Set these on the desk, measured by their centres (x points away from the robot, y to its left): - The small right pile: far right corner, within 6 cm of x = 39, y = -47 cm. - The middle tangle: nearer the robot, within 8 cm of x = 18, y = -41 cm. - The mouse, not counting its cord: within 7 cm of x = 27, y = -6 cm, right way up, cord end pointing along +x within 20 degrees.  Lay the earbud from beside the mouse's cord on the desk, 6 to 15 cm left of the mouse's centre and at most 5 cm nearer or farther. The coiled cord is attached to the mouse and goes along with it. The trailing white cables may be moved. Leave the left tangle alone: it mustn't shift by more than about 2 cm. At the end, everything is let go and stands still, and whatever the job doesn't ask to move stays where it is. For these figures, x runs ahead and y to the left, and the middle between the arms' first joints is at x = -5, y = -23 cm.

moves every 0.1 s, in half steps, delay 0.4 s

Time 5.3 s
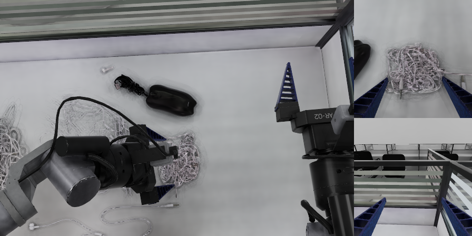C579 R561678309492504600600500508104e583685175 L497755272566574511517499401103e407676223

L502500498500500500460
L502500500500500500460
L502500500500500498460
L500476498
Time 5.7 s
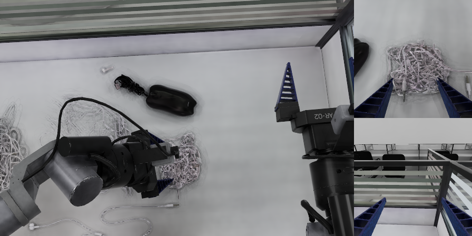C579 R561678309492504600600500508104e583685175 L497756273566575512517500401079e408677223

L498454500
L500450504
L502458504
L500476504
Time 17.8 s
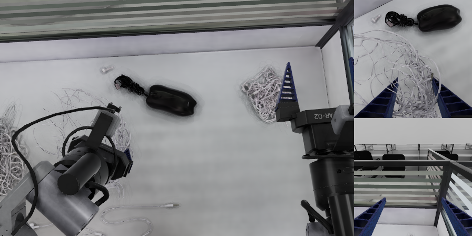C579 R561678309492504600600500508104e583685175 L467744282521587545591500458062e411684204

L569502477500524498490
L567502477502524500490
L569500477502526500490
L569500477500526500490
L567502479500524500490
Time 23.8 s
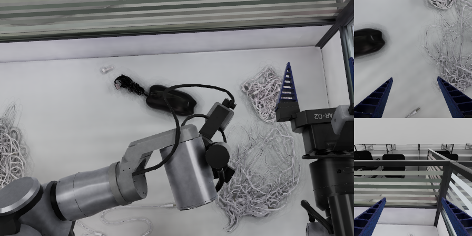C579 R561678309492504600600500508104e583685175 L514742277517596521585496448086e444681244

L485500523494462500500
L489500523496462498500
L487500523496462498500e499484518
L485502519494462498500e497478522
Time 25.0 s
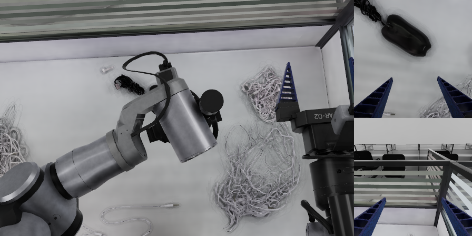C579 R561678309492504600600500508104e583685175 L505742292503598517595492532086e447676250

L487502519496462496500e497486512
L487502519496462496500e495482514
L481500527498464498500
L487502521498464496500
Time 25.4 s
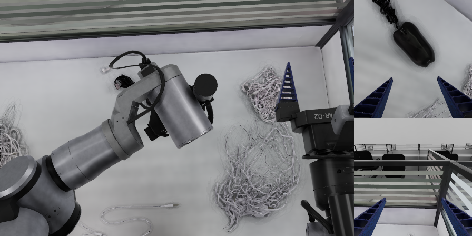C579 R561678309492504600600500508104e583685175 L502742297501599516582490557086e447674252

L495500514500478496500
L496500510500482496500
L493502512498476498500e494486510
L493502512498476498500e493484514
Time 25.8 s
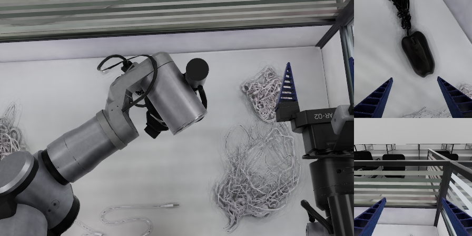C579 R561678309492504600600500508104e583685175 L499742301499599514562490577086e446672254

L491498512502488500500
L494500506500490498500
L494502508500484498500
L492502510500482498500
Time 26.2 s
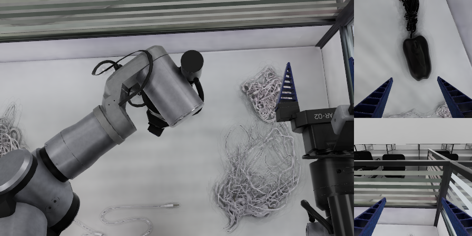C579 R561678309492504600600500508104e583685175 L499742303499599513548489587086e446671254

L494502510498482498500e496490506
L498500508498486498500e496488508
L494500506
L498502500
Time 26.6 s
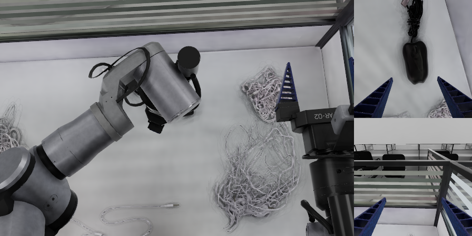C579 R561678309492504600600500508104e583685175 L497742305499599514539488591086e446670255

hold
hold
L490522506500502500500
L481546511500506500500
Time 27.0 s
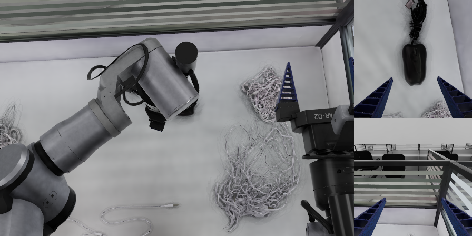C579 R561678309492504600600500508104e583685175 L496742307499599513532488594086e446669256

L482556509
L494552506
L502530500
L498518498
L500514500
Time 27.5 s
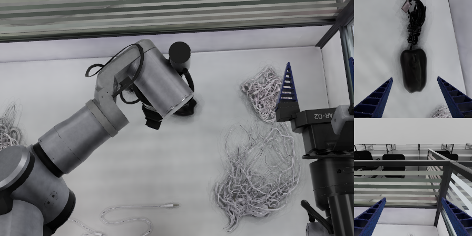C579 R561678309492504600600500508104e583685175 L494748309499599513534488593086e446670255

L500510498500500500460
L502504498500500500460
L502502498500500500460
L502500498500500500460
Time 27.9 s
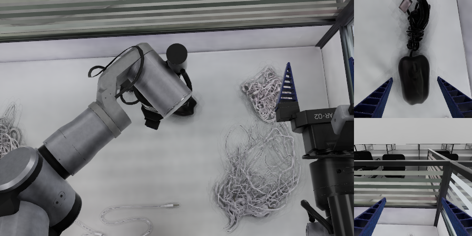C579 R561678309492504600600500508104e583685175 L494754309499599513534488593086e448671255

L502500498500500500460
L502500498500500500460
L502482498
L500462500
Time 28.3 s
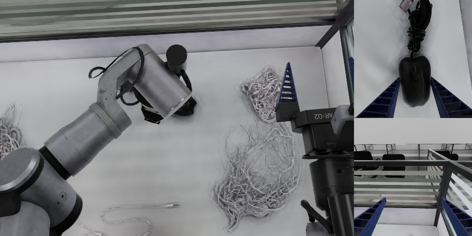C579 R561678309492504600600500508104e583685175 L494755309499599513534488593058e448671255

L500458504
L500462506
L500478504e490484510
L500490506e494488508
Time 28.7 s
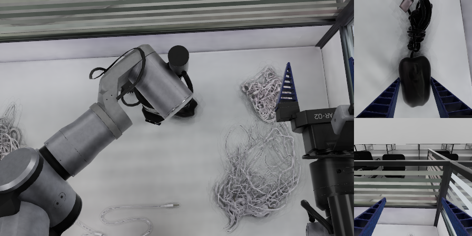C579 R561678309492504600600500508104e583685175 L494753308499599513534488593058e448671255

L498496504
hold
hold
hold
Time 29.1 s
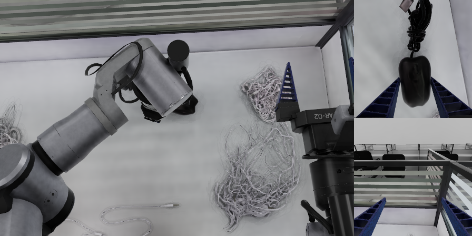C579 R561678309492504600600500508104e583685175 L494747309499599513534488593058e445669256

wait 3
L486500489500516500490
L475502475500532500490
L468506466500538500490
L474504467500538500490
L473502469498536500490
L474504467498538500490
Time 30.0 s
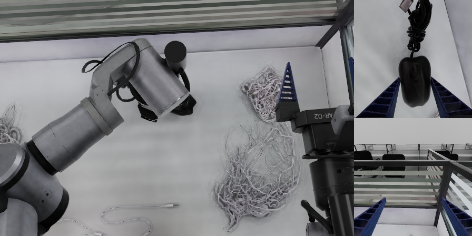C579 R561678309492504600600500508104e583685175 L492747308500599514541487590058e442668256

L470504466500538500490
L472504465500536498490
L474504467500536498490
L472504467498538500490
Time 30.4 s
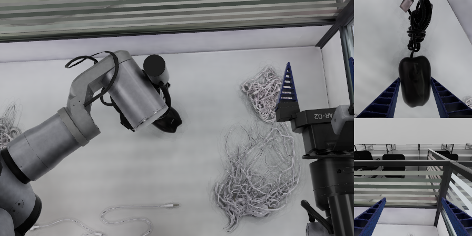C579 R561678309492504600600500508104e583685175 L486747301503599513565488575058e432668253

L472504467498538500490
L471504469500536500490e467502476
L472504467500536500490e467502474
L472502467500536498490
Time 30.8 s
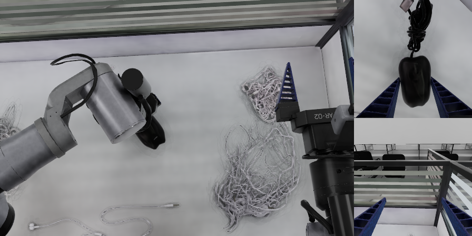C579 R561678309492504600600500508104e583685175 L479747295507599511583488554058e423667249

L471502471500536498490
L472504467498536500490
L479520473498528500490
L487538481500518500490
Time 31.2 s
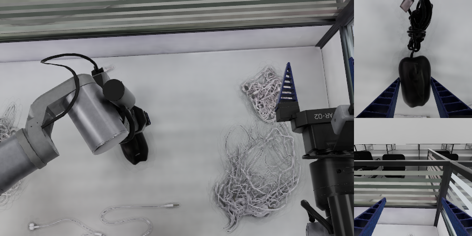C579 R561678309492504600600500508104e583685175 L473748289510599509595488528058e416666246

L492534490500508500490
L498522494
L504510498498500500521
L502506496498500500521
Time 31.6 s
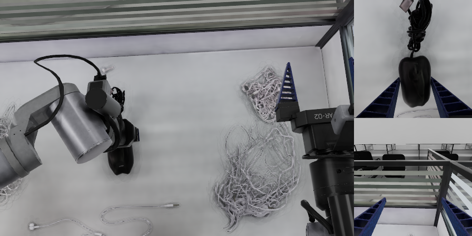C579 R561678309492504600600500508104e583685175 L468750284512599507599488506058e410665243

L502502498500500500517
hold
hold
hold
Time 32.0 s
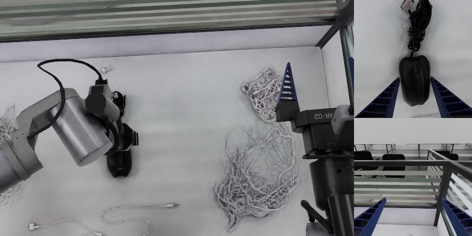C579 R561678309492504600600500508104e583685175 L467754283512599506599488504067e411666242

hold
L498470496
L494440496
L492432504
L494442504
L496468502e492496496
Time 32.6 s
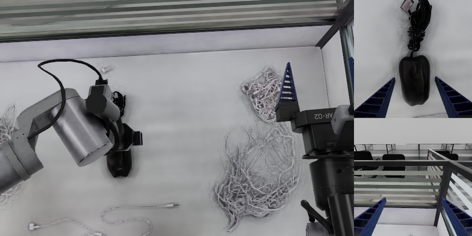C579 R561678309492504600600500508104e583685175 L467753282512599506599488504077e410665242

L498490506e500506496
L502500500
hold
hold
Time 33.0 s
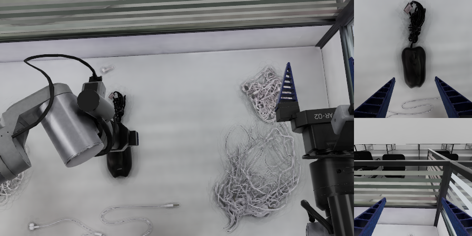C579 R561678309492504600600500508104e583685175 L466742281512599506599488504077e407661242

hold
L493500518514508501494
L486500533528516503494
L484500533530520503490
L486500531530520501493
L484500533530518501490
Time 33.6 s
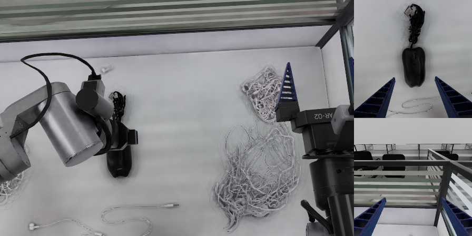C579 R561678309492504600600500508104e583685175 L466741283512599508599488502076e406661241

L484502531530520499492
L484502533530520497489
L482504531530518497493
L484502531530518495490
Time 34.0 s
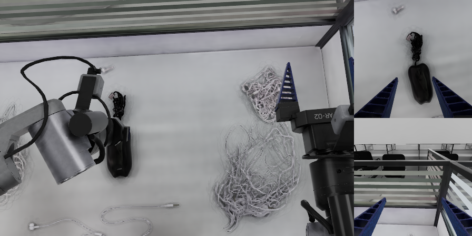C579 R561678309492504600600500508104e583685175 L463741291512595529599491487065e402660237

L482504531530518495492
L478506535530518493489e484508457
L478508537528518491492
L474516541526518491490
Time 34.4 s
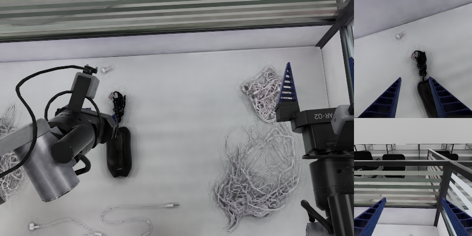C579 R561678309492504600600500508104e583685175 L460740300520585549595494471053e397660229

L474522543524522491493
L474528539518522493490
L476526533512518495492
L481520529510514496500
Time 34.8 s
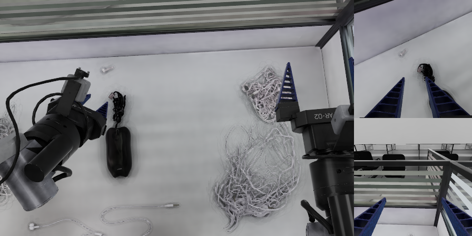C579 R561678309492504600600500508104e583685175 L458741308534570563590497456040e394660223

L487516519508510498500
L493514516506510498495
L493514514504510498495
L491512514502506500500
